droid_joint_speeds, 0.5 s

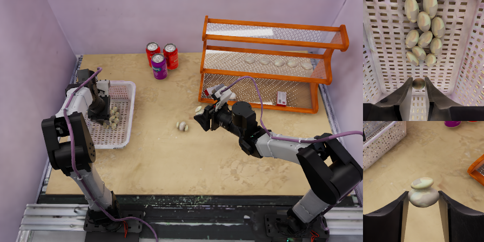R joints 36 95 44 38 -12 9, 354 9 147, 64 74 -22, 71 -68 -20, 42. L joints 13 106 78 -45 3 10, 366 387 64, 28 1 -96, 5 -100 1, 18. Camera -158 29 963, 51 5 -86, 3 -100 -4

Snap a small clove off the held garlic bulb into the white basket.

[0.11, 0.04, -0.10, 0.22, 0.10, -1.05, 1.00, -0.02, -0.03, 0.03, -0.05, -0.01, -0.02, 0.60]
